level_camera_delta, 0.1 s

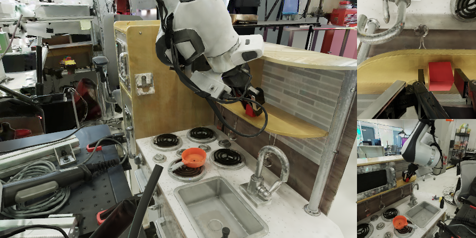R 206 267 643, 50 83 24, -43 0 90, 45. Camera 534, 0 42 91, 100 0 0

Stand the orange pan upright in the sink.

R459485485499499501499
